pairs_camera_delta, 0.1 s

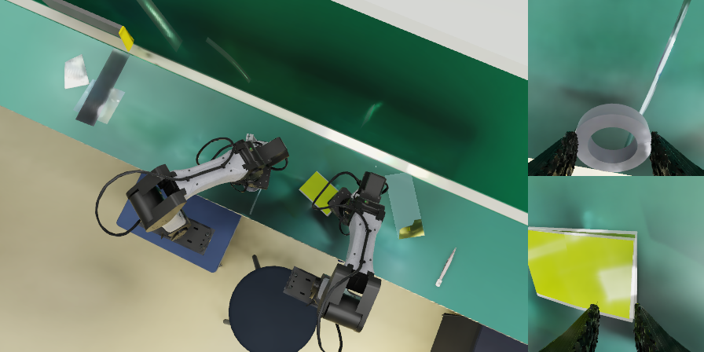R 205 84 1370, -23 -4 97, 67 72 18, 26. L -33 9 1369, 2 19 98, 99 16 -5, 51. Camera 1403, 0 -20 -98

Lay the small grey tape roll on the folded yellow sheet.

R: position x=+26 y=+6 z=-38 rotation rx=-1.4 ry=+3.8 rz=-1.6 grip=+5 | L: position x=+40 y=+4 z=-16 rotation rx=-1.0 ry=-1.0 rz=+0.2 grip=-4
